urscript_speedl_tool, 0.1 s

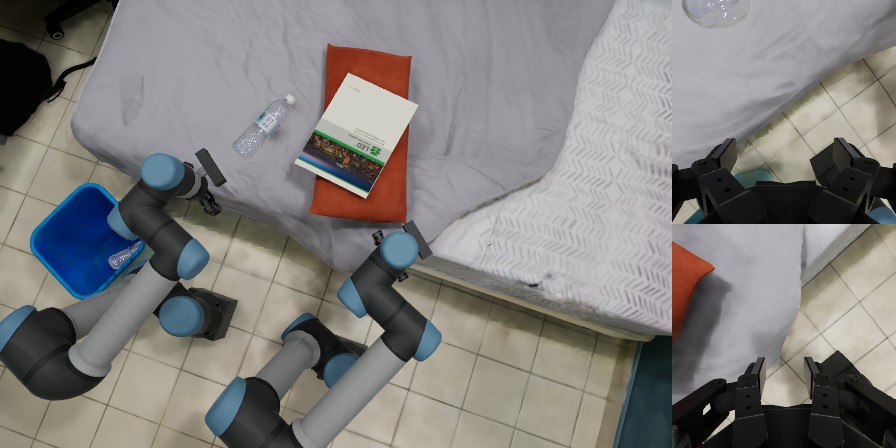R 132 1247 103, 1 100 2, 50 1 -86, 35. L -333 1240 272, 8 100 6, 55 1 -84, 85. Camera 1804, 0 99 15, 100 0 0

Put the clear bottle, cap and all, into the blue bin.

speedl(in_tool([-0.005, -0.058, -0.086, 0.21, 0.50, -0.44]), a=5) # right
rq_move(153) # right
speedl(in_tool([0.098, -0.028, -0.034, 0.11, 0.59, -0.46]), a=5) # left
rq_move(0) # left
